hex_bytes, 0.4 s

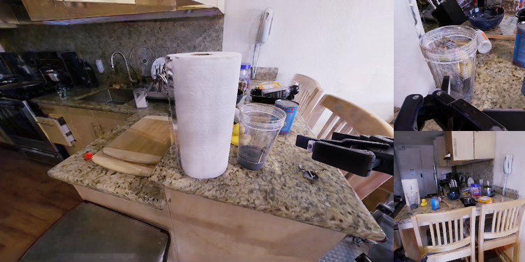R 225 164 233, -31 29 91, 95 12 29, 88. Camera 303, -1 53 85, 100 2 0

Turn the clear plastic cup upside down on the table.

6D67748D88E2818715015
